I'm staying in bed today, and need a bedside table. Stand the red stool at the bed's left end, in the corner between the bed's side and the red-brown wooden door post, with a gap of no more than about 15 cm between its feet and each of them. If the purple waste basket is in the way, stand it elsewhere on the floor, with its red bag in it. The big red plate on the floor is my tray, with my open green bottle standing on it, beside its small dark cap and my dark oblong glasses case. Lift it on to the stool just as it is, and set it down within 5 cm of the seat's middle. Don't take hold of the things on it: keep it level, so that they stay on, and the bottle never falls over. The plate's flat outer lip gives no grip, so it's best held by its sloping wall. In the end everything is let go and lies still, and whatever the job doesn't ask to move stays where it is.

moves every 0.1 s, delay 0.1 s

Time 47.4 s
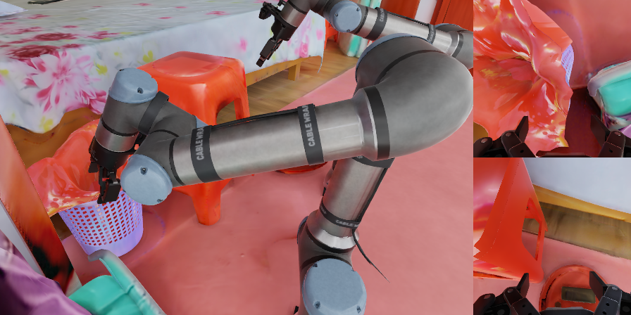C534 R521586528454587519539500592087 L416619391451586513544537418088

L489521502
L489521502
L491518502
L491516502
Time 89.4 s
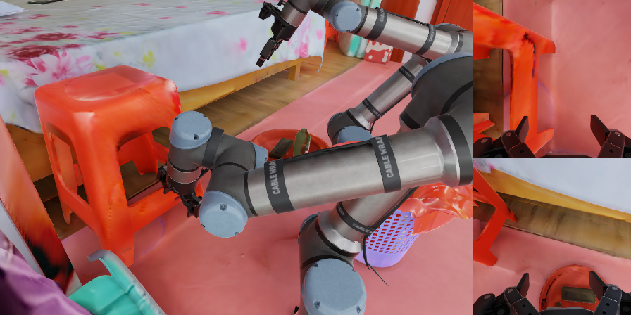C534 R521586528454587519539500592087 L461642403478592533572538442087

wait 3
R501502502
R502508506499502498500
R505518513498503497500
R509530522496506494500
R515543531494508492500
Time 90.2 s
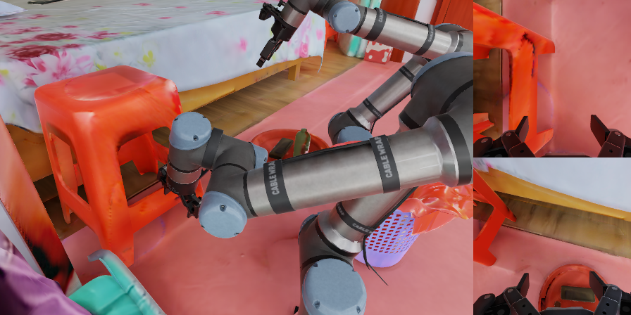C534 R522587529455587519540500592087 L461642403478592533572538442087

R522556540492510491500
R531567547490513490500
R541577553487515490500
R552585556485517490500
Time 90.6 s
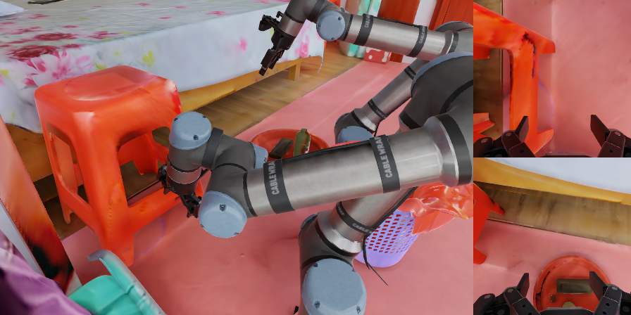C534 R527599538463591517547503588087 L461642403478592533572538442087

R563591556482519491500
R574594554480520493500
R560573539484516495500
R567574534483517497500
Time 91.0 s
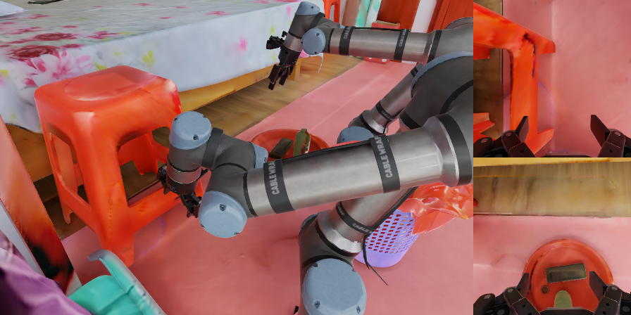C534 R541620551472596509560510579087 L461642403478592533572539442087

R574575528481519500500
R584580523479522502500
R593583516478524505500
R596582507478526508500
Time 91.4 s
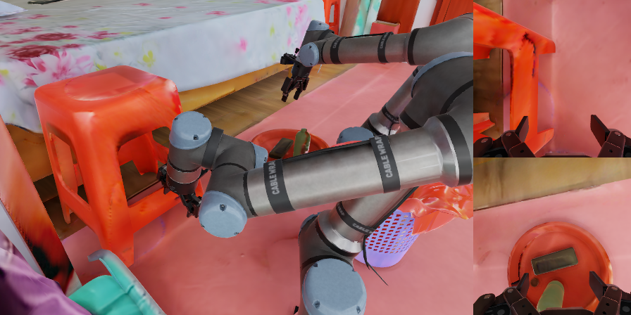C534 R559638558474596498572521566087 L461642403478592533572539442087

R594577498479526511500
R589571489481527513500
R582563481484526515500
R573555476486525515500
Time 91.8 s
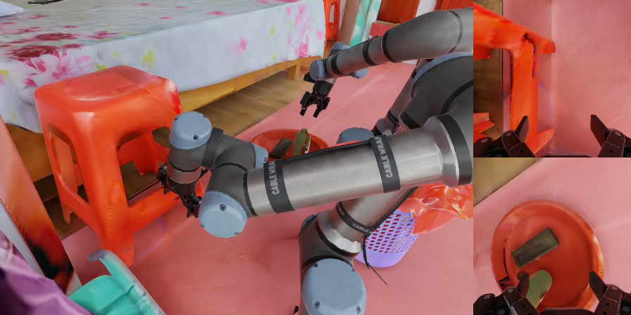C534 R581657558464593488581537545087 L461642403478592533572538442087

R563547474489524515500
R553539473491522514500
R542531475493519513500
R532524479495516511500
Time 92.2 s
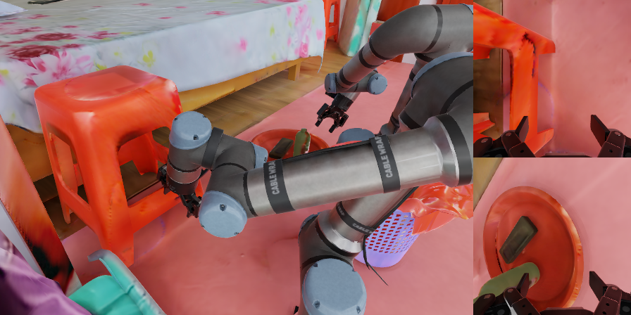C534 R597669552450586488583551524087 L461642403478592533572538442087

R522517484497511508500
R514511490498507505500
R508506494499504503500
R504503497
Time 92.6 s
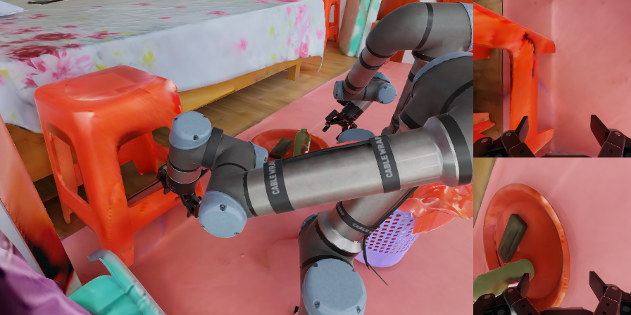C534 R603674547443582491581558513087 L461642403478592533572538442087

R502501498
hold
hold
hold
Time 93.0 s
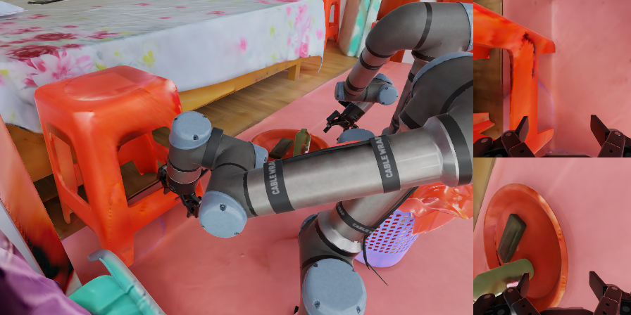C534 R604674547442581491580559512087 L461642403478592533572538442087

hold
hold
R496505498500500500460
R492508497500500500460
R489511496500500500460
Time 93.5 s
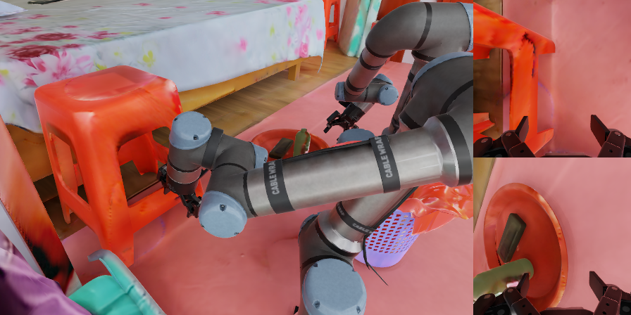C534 R604675546442581491580559512087 L461642403478592533572538442087

R489510497
R489511497500500500460
R490511498500500500464
R491512498500500500477
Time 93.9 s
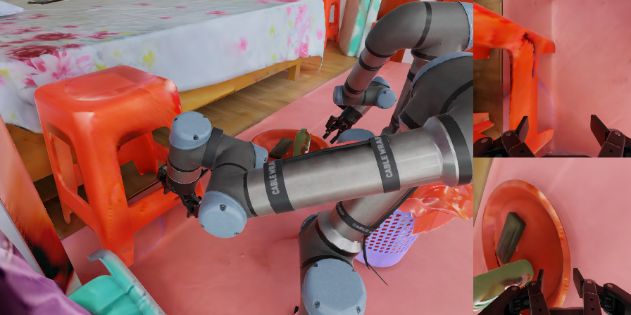C534 R601677546442581491580559512047 L461642403478592533572538442087

R491512499500500500477
R492511499500500500486
R493510499
R493509499
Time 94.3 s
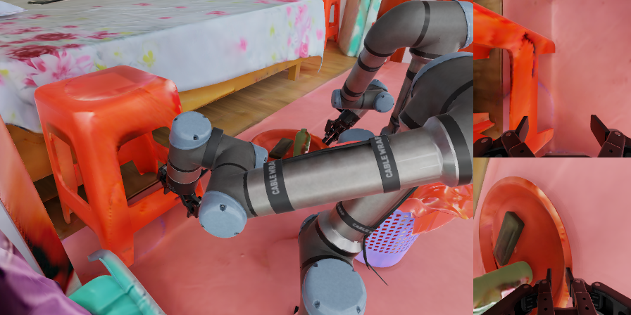C534 R599680545442581491580559512024 L461642403478592533572538442087

R494508499
R494508500
R495507500
R495506500
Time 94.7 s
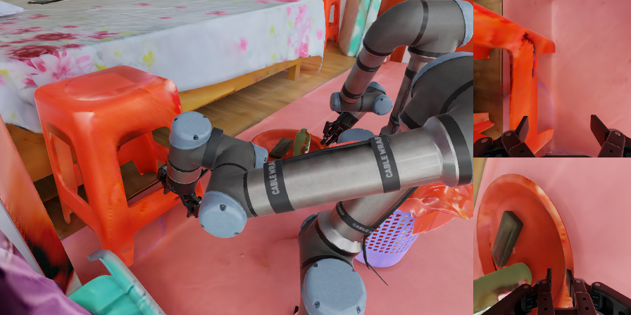C534 R598682545442581491580559512024 L461642403478592533572538442087

R496505500
R496505500
R496504500
R497504500
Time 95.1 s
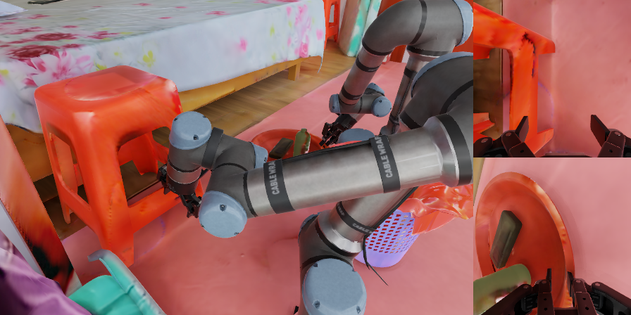C534 R597683545442581491580559512024 L461642403478592533572538442087

R497504500
R497504500
R497503500
R497503500
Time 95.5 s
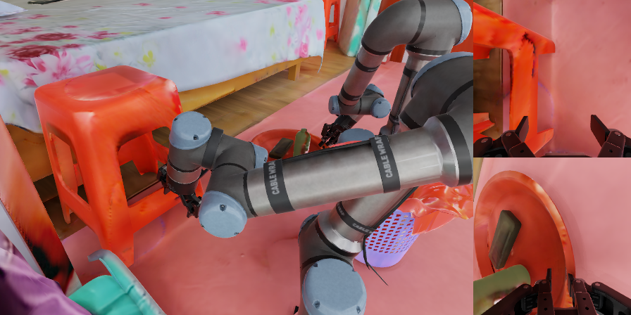C534 R596684545442581491580559512024 L461642403478592533572538442087

R497503500
R497503500
R497503500
R497504500
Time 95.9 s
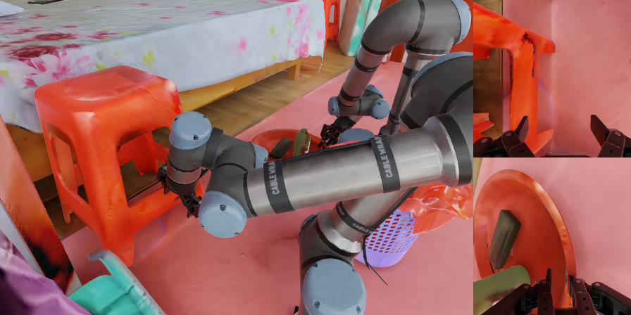C534 R596685545442581491580559512024 L461642403478592533572538442087

R497503500
R498502500
R499501501
R499501501
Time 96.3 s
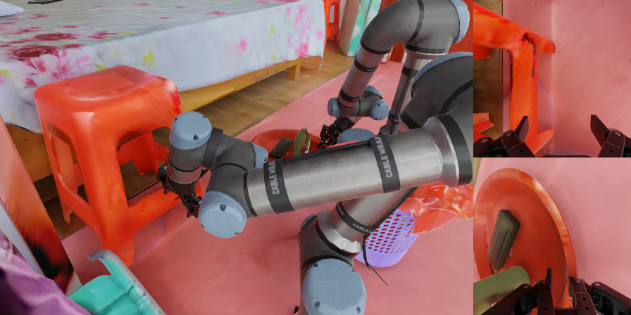C534 R595686544442581491580559512024 L461642403478592533572538442087

hold
hold
hold
hold
hold
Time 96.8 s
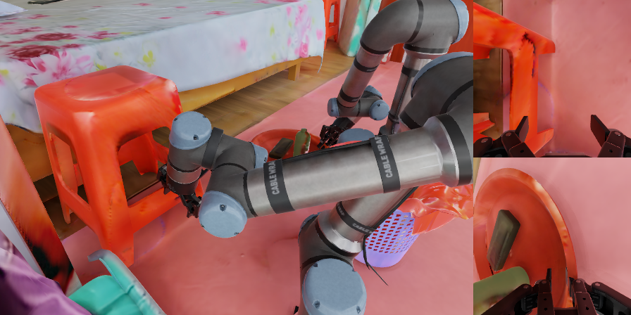C534 R595686545442581491580559512024 L461642403478592533572538442087

R500500500500500500475
R500500500500500500475
R500500500500500500475
hold
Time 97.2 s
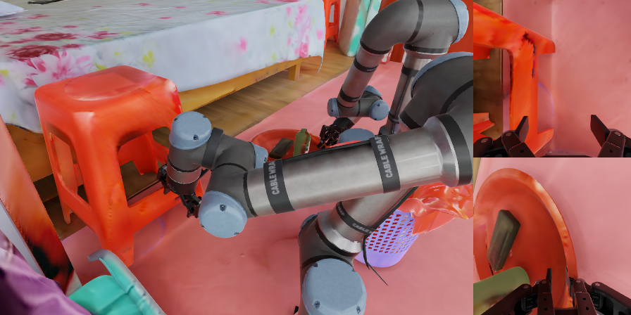C534 R595686545442581491580559512019 L461642403478592533572538442087

R500500500500500500486
R501500500500500499495
R501500500500500499495
R501500500500500499495
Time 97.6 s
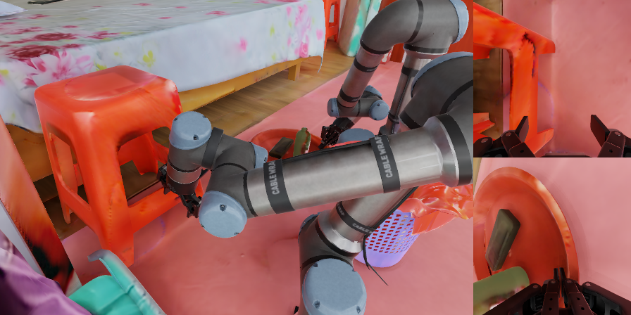C534 R595686545442581491580559512005 L461642403478592533572538442087

hold
hold
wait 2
R500494499
R500488499
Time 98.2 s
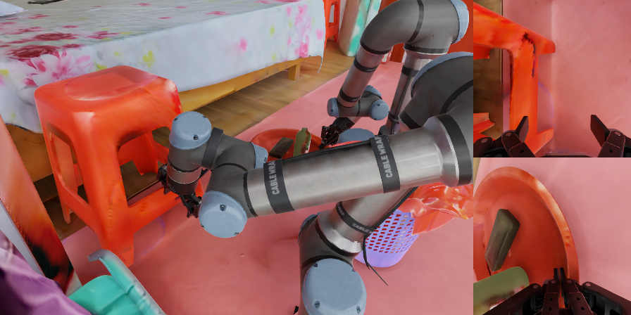C534 R595686545442581491580558512005 L461642403478592533572538442087

R500482500
R499477501
R499475501
R499480501
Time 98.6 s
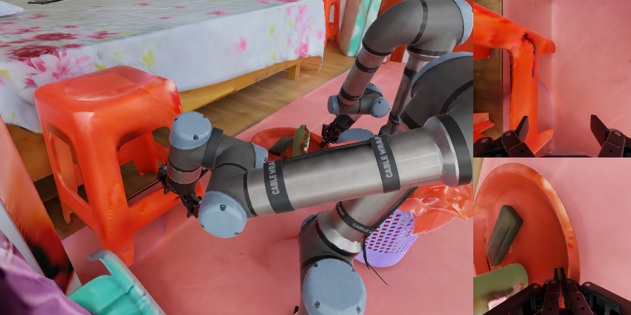C534 R595683544443581491581558512005 L461642403478592533572538442087

R499486501
R499491501
R499495501
R499497501
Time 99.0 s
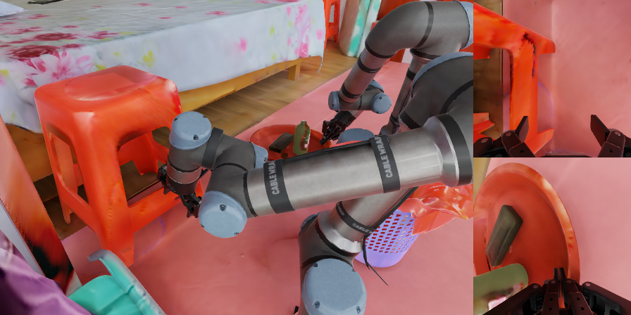C534 R595679544443581491581558512005 L461642403478592533572538442087

R500498501
hold
hold
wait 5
R497498502
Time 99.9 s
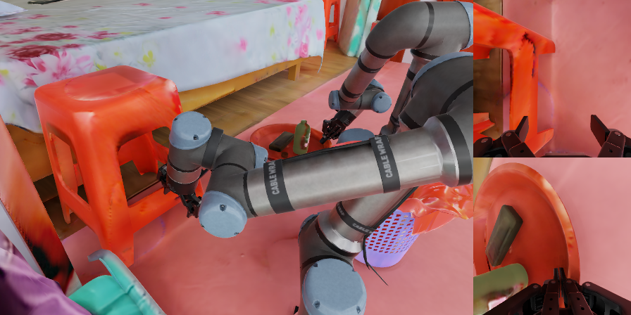C534 R595678545442581491580558512005 L461642403478592533572538442087

R489490510500498500495
R476476520500495499495
R459459531501491499495
R439439539501488498495
R418418540501485498495
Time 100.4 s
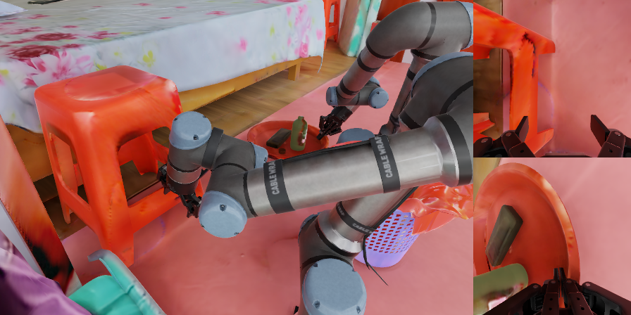C534 R590674549443581489580558515005 L461642403478592533572538442087

R431430530501488498495
R416413521501486498495
R402396507502484499495
R419414502501487499495
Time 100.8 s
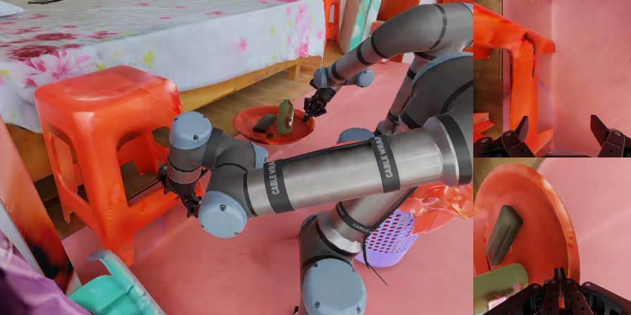C534 R573655558446582484579557524005 L461642403478592533572538442087

R406394486502485499495
R431420484501489499495
R421398466501486500495
R441422470501489500495
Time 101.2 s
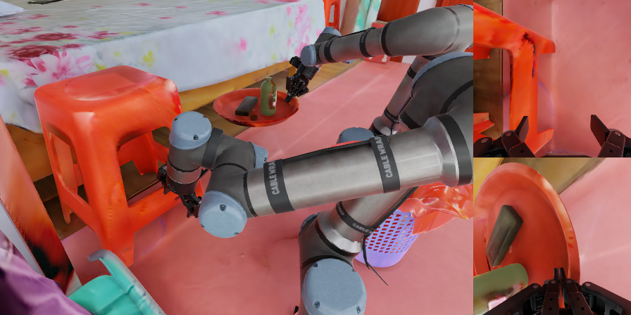C534 R552633558449583479576556534005 L461642403478592533572538442087

R432398450501486501495
R450421459501489500495
R446399438501487501495
R450384419501485501495
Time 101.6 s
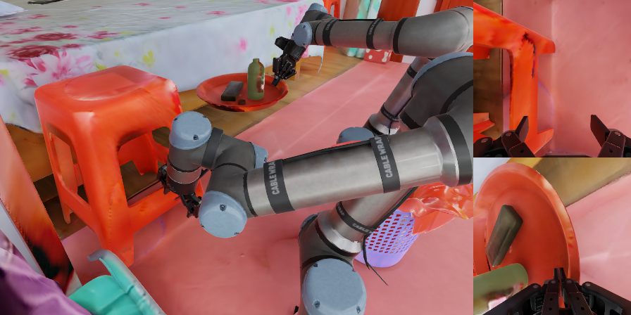C534 R536611549451583474572556542005 L461642403478592533572538442087

R462404430500488501495
R470394415500486502495
R483423436500490501495
R491416427500489502495
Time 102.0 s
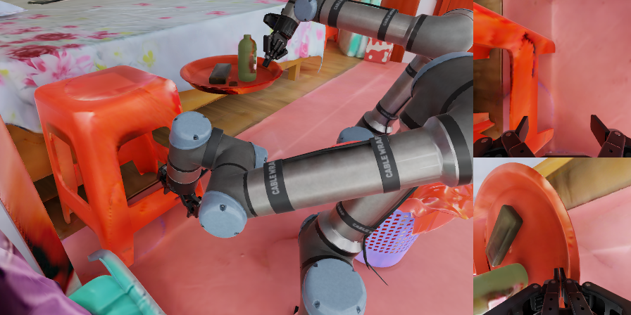C534 R525586532453583469566556550005 L461642403478592533572538442087

R500414422500488502495
R508413420499488502495
R514422427499489502495
R515440443499492501495
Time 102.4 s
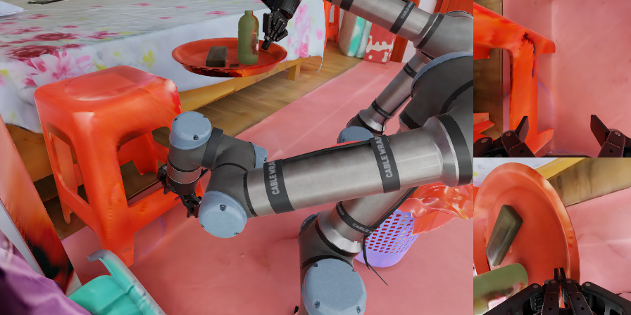C534 R523566514455582464560558555005 L461642403478592533572538442087

R512461463500494501495
R508477479500497500495
R504488489
R502494495
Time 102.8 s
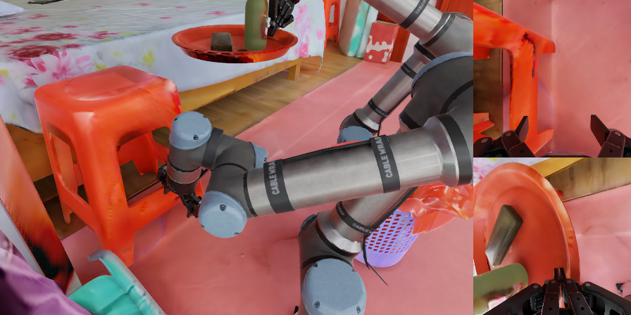C534 R525555504456581461556558558005 L461642403478592533572538442087

R501497498
hold
hold
hold
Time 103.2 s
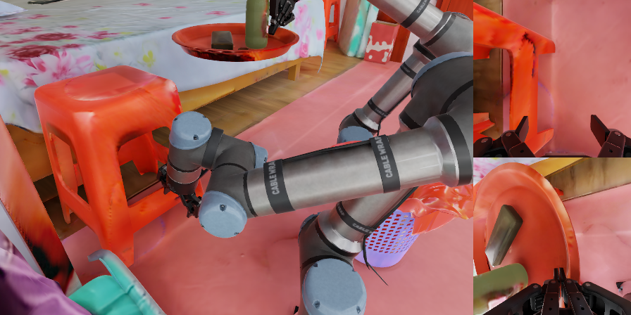C534 R526554503457581461556558559005 L461642403478592533572538442087

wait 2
R491500500
R465497498500499500495
R426495494500497500495
R381495484501496500495
R394496484501496500495
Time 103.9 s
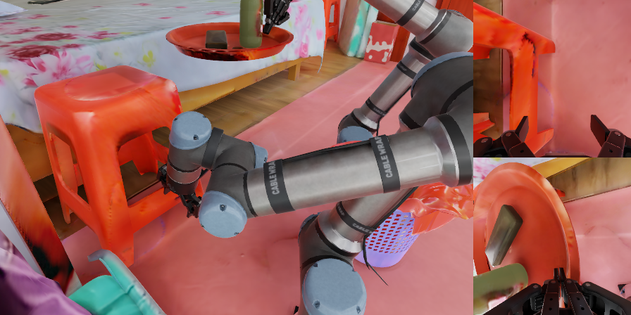C534 R519553503457581461556558559005 L461642403478592533572538442087

R366502469501496500495
R398503473
R373511454500497500495
R403510462
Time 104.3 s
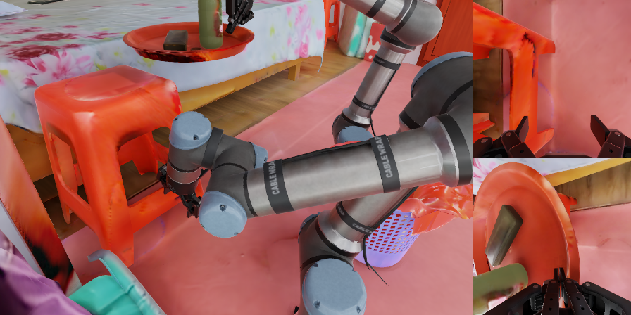C534 R490552498458582460554557561005 L461642403478592533572538442087

R381518442499497500495
R410516453
R397523437499497500495
R399527431499497501495
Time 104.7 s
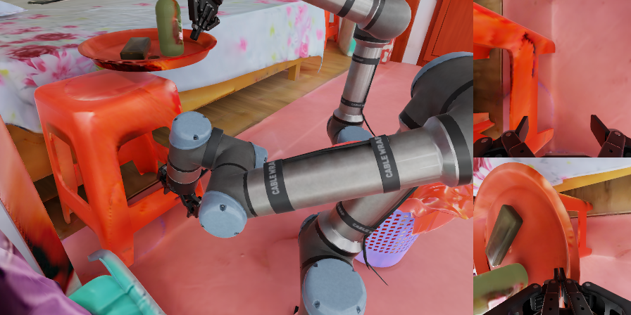C534 R464555488459582459553558562005 L461642403478592533572538442087

R412525436
R436520451
R460513468
R479508482
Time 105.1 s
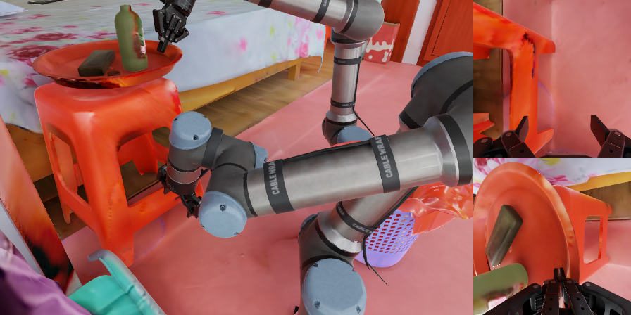C534 R443561474460581458551558563005 L461642403478592533572538442087

R489504491
R495503496
R497502498
R498501500
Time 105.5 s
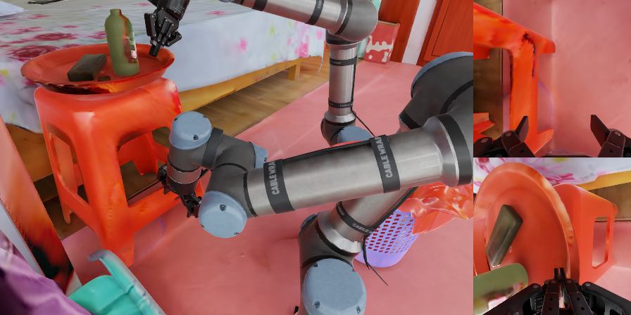C534 R439562471460581457551559563005 L461642403478592533572538442087

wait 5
R501503501
R501505501
R501508500500499499495
R502509500
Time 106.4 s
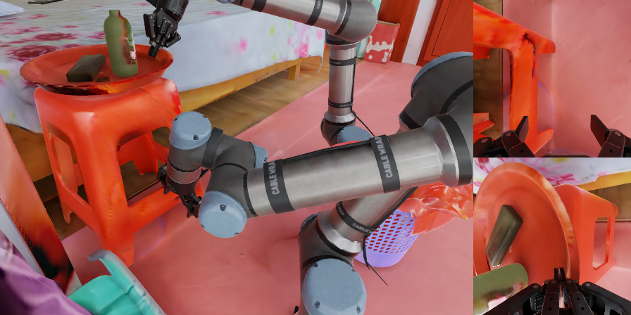C534 R438563471460581457551559563005 L461642403478592533572538442087

R502509500
R502509500
R502508500
R502507500
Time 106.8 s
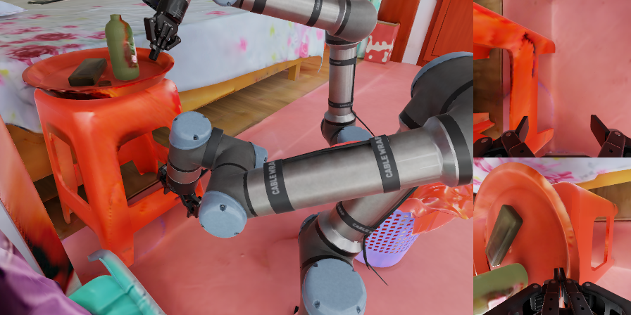C534 R439565471461581457551558564005 L461642403478592533572538442087

R502506500
R501505500
R501505500
R501504500
